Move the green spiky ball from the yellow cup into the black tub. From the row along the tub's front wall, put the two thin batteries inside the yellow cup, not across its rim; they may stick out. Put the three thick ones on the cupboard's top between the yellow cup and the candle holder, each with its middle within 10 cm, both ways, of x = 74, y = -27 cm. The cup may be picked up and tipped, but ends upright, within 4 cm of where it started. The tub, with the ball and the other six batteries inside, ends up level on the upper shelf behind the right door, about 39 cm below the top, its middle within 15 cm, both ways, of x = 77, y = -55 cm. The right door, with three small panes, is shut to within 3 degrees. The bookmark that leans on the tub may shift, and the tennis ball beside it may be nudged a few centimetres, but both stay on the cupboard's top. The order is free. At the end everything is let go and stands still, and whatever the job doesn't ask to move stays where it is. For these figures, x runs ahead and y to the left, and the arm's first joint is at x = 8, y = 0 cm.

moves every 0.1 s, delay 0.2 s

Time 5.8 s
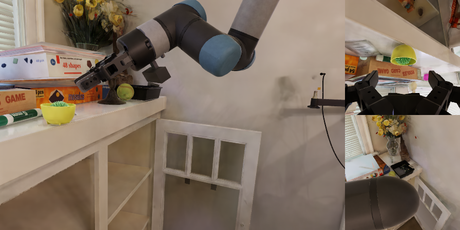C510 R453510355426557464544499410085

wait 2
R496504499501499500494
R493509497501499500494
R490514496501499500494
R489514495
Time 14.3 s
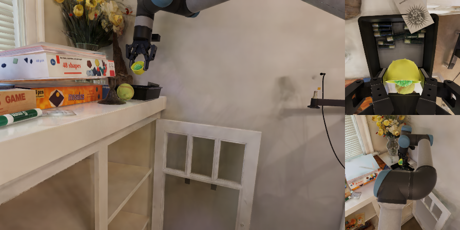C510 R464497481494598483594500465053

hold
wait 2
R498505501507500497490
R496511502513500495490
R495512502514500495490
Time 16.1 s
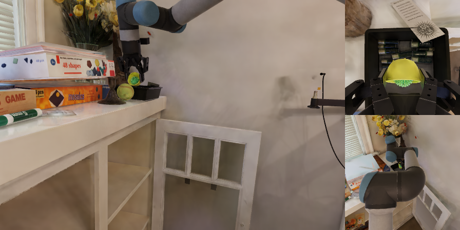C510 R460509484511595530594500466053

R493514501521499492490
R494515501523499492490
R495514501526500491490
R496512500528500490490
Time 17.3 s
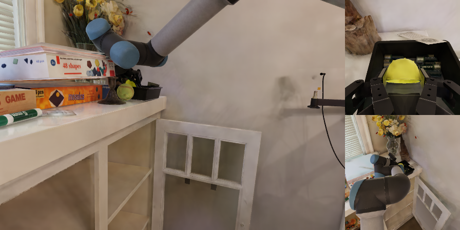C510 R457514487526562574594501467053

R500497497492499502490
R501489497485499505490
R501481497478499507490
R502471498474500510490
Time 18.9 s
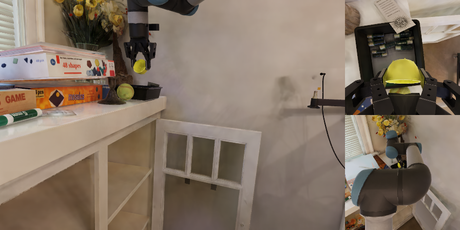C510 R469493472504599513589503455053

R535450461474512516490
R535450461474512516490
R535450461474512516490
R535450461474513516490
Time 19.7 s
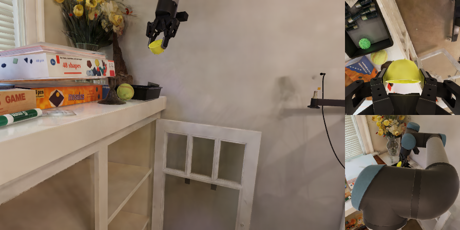C510 R485475454479594472579499438053

R504488498
R502490499
R502491500
R501494500
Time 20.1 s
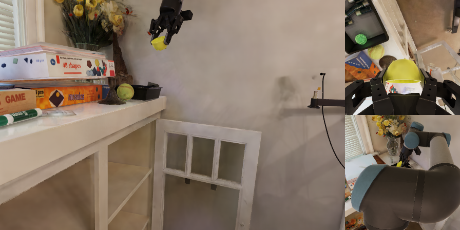C510 R486473453477593471578499437053

R500496500
R500499500
hold
R500502501
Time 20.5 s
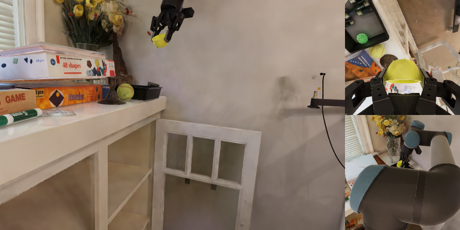C510 R487471453476593471577500436053

R500502501
R500502501
R500502501
R499502500
R499502500
R499502500
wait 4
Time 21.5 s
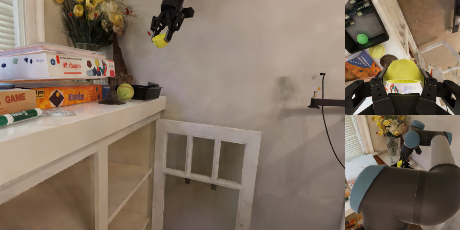C510 R487471453477593471577500437053

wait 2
R498501498
R493504493500501500490
R485510485500503499490
R475518474501506497490
R466525461502509496490
R458532448502512496490
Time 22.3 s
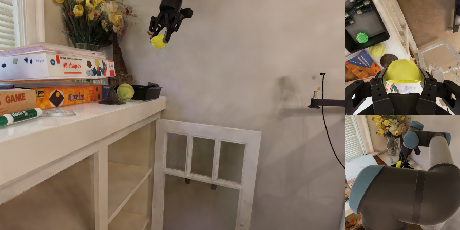C510 R484473451477593472577500436053

R452537435503514496490
R448540422503517496490
R447543411504519497490
R448544400504520497490
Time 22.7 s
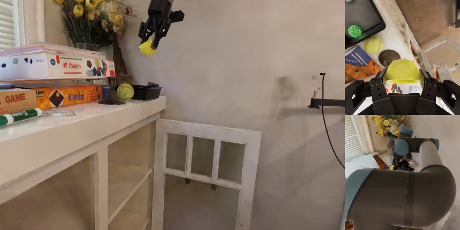C510 R474482438478594476570498429053

R452544391504521498490
R457543384503522500490
R470531409502517500490
R476530407502518502490
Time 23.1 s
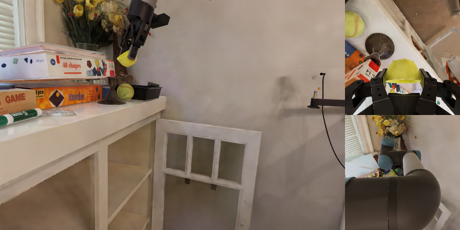C510 R461493414477596483557499418053

R482528404501518503490
R486529396500519504490
R492528391499520504490
R498526392499519505490
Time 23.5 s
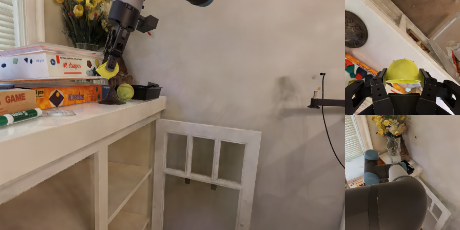C510 R455501391473596488544501410053

R503522398498518505490
R507518408498517505490
R510514421498514505490
R510510436498512504490
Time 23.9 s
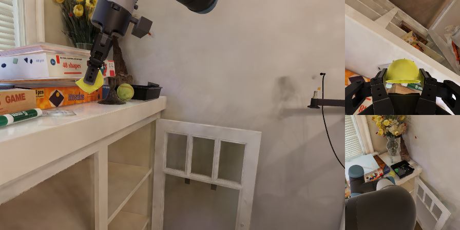C510 R454509363467594491528501404053

R509506454498509504490
R507502470499506503490
R505500483499503502490
R503498492
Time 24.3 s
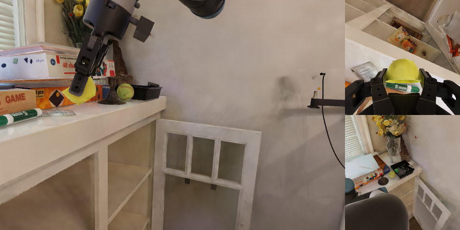C510 R456511351464593493521500402053

R502498496
R501497498
R501497499
R501497499
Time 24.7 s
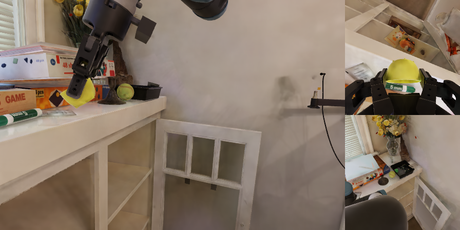C510 R457511349463593493520500402053

R501498500
hold
hold
hold
hold
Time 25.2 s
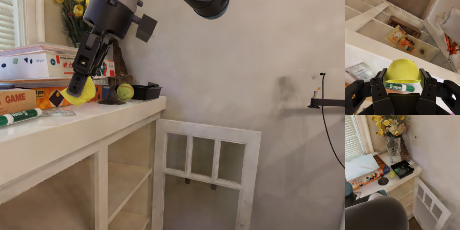C510 R457511349463593492520500402053

hold
R494504502498497506490
R489506503496495512490
R488507503496494513490
R486510503494492517490
R484512503493491519490
R487511502494492517490
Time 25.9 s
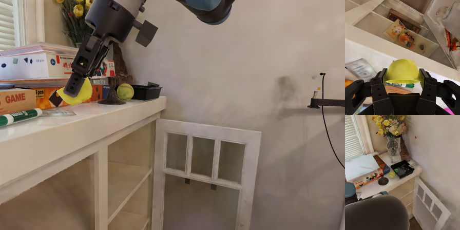C510 R454511349454588487524499403053

R485512503494491519490
R484512503493490520490
R487511503494492517490
R486512503494491518490
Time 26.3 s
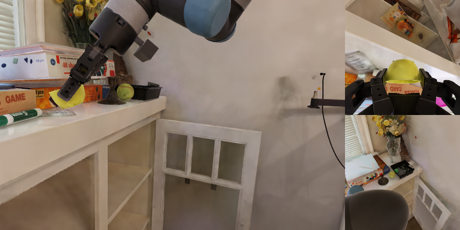C510 R451513350443580480531498405053

R485512503493490520490
R487511503494492517490
R488512503495492516490
R488512503495493515490
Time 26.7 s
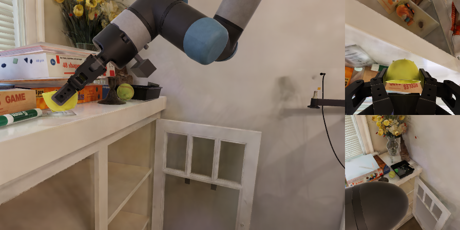C510 R446515351432567470539499408053

R491513502496495511490
R494514502497496508490
R496514502499498505490
R498515501
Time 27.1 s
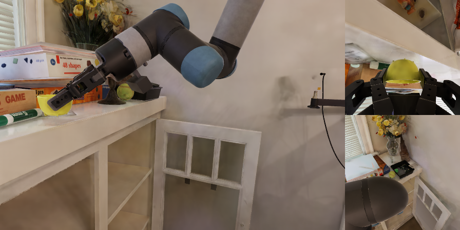C510 R444517351427559465543499410053

R499512501
R499509501
R499506501500500500521
R499505501500500499521
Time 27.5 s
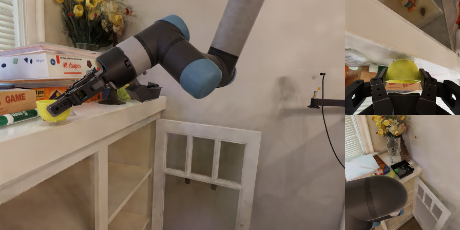C510 R444520351426557464544500410053

R499504501500500499521
R499504501500500499521
R500503501500500500521
R500503500500500500506
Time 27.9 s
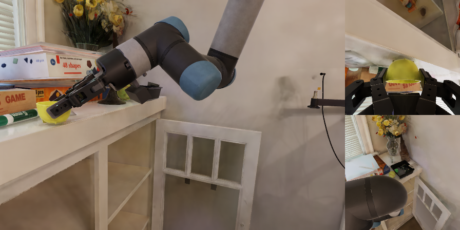C510 R444520351426557464544500410068

hold
hold
hold
hold
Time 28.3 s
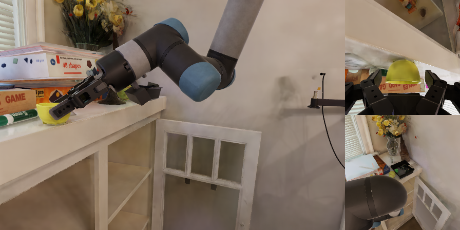C510 R444521351426558464544500410074

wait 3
R507489503
R513479506
R519469509
R523463511
R525464512501503494490
R526467512502506489490
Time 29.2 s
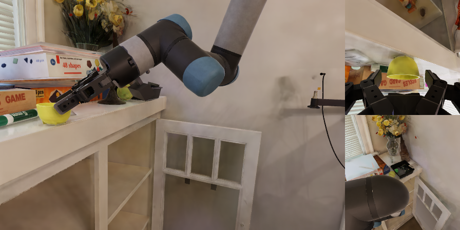C510 R447516353426558464544500410074

R526472511504510483477
R526476510505513478477
R526479509506515475471
R526480508506516473475
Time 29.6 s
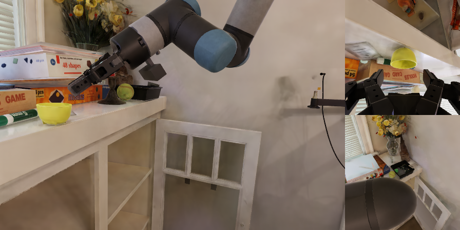C510 R452509356431565469539498408064

R526481507507517472470
R525481507507517472475
R525480507507517472470
R525479508507517472474
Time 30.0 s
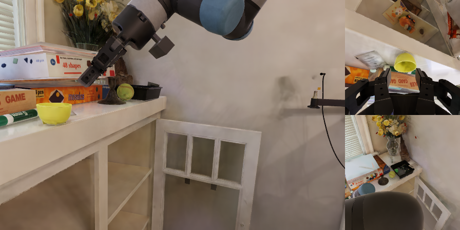C510 R458506358444581482525496403038

R525479508507517472470
R525479508507517472475
R519483505506513479482
R513486503504509486487
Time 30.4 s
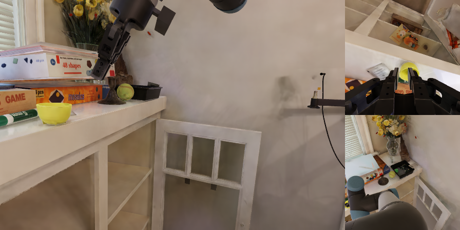C510 R465501360465594494508497400009

R508490501503505492495
R504493500502502496500
R502495500
R501496500
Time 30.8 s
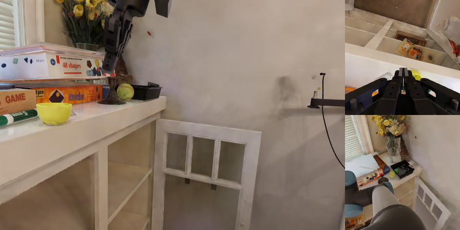C510 R468499361474597499502499400001

R500496500
R500497500
hold
hold
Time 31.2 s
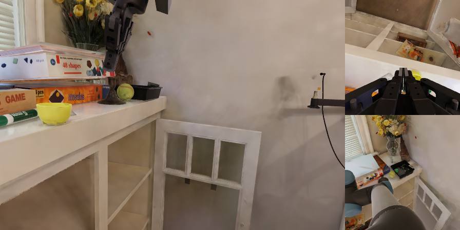C510 R468498361475597500502500400001

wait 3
R497501506500501500499
R492500524501503499499
R484499552502505498499
R478498587504508496499
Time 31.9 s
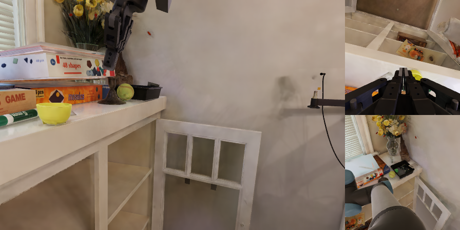C510 R467498362474597500502500400001

R475499622505510493499
R481500605504509494499
R485501629505510492499
R493502649505512491499
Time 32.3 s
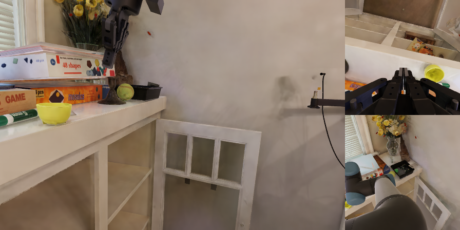C510 R461496386478597505495504400001

R497503624504510492499
R506504645504512490499
R508505608503509492499
R519507630503510491499
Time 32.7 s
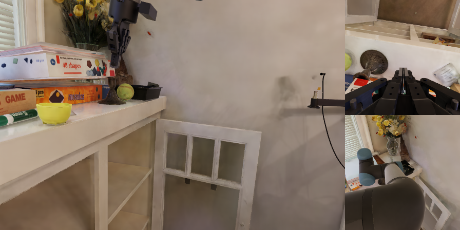C510 R459496413484598510488508401001

R531509646503512490499
R529509620502509492499
R540510631502510491499
R549512629502511490499
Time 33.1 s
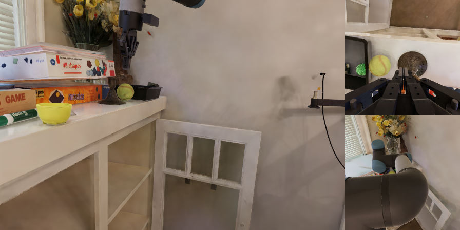C510 R462496445492599514480512403001

R542511601501508492499
R546511597501508492499
R545511584500507493499
R538510568500506494499
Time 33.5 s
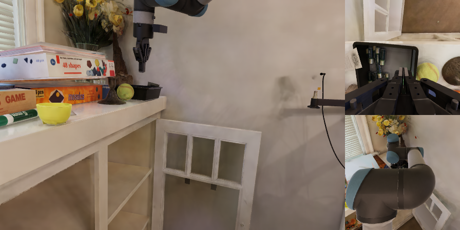C510 R473498475500599517473516405001

R529509548500504495499
R519508529500503497499
R511507515
R507506507
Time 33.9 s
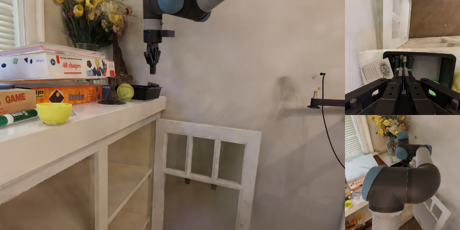C510 R480499487504598517470518406001

R504506504
R503506502
R502505502
R502504501
